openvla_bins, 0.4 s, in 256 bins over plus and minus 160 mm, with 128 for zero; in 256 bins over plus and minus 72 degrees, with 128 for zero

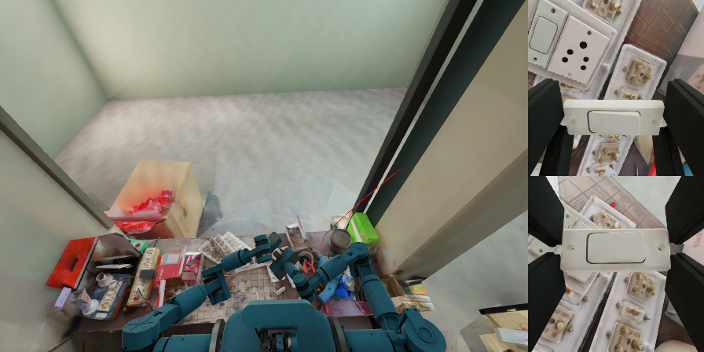R 71 422 1170, -25 1 97, 71 -68 19, 56. L 47 400 1179, 21 45 87, 69 -69 20, 57. Camera 1265, -2 -69 -73

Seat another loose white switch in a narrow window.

128 128 128 128 128 128 245 128 128 128 128 128 128 180
